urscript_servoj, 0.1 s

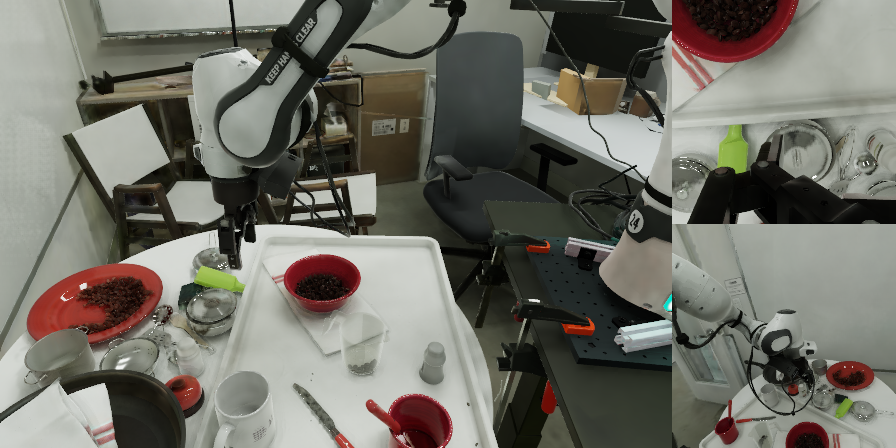R joints 1 44 -5 -99 10 142 -9, 663 -31 189, 0 5 -100, 0 100 5, 83. Camera 434 572 638, 9 -85 -52, -99 -10 0
servoj([0.0192, 0.7671, -0.0843, -1.7255, 0.1726, 2.4813, -0.1605])
rq_move(0)

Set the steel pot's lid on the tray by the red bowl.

servoj([0.0179, 0.9137, -0.0992, -1.5311, 0.1472, 2.4312, -0.1539])
